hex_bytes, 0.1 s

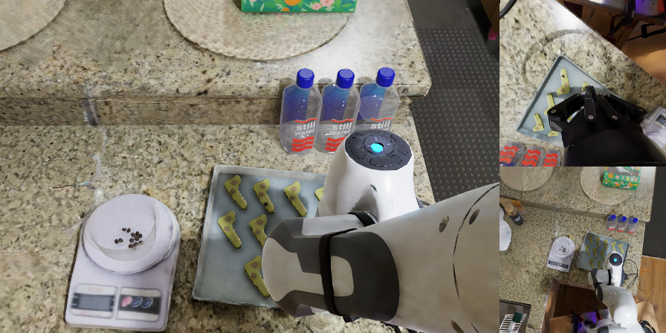R 134 784 351, -1 100 -1, -88 -2 -47, 6. Camera 812, 2 80 60, 100 -2 0

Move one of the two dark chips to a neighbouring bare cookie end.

7FB7FE7FB800800800FE9
